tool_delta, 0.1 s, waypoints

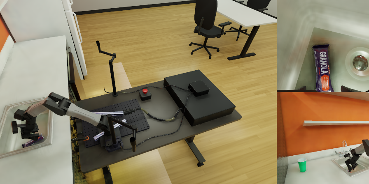R -744 1064 639, -39 87 -29, -56 2 82, 73. Camera 1117, 0 70 72, 100 0 0

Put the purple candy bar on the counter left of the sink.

R507500519500500500500
